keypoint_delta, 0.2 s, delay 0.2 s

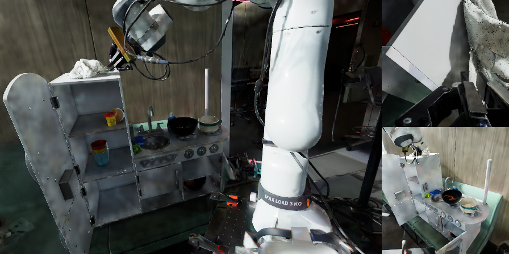R -352 -6 887, -80 52 31, -49 -85 19, 18. Camera 418, -1 31 95, 100 4 0

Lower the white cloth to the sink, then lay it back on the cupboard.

R500500500506510498495490503
